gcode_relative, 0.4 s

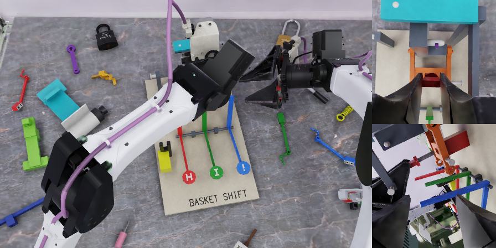R 449 -131 121, 19 91 -36, -33 -29 -90, 60. L 459 -18 148, 77 14 -62, 20 -98 3, 22. Camera 5 6 868, 42 1 -91, 0 -100 -1

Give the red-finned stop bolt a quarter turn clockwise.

T1 G91 G1 X0.0 Y0.0 Z0.0 A0.0 B0.0 C0.0 S60.4
T2 G91 G1 X-0.4 Y-0.1 Z-1.4 A0.0 B0.1 C0.1 S0.0
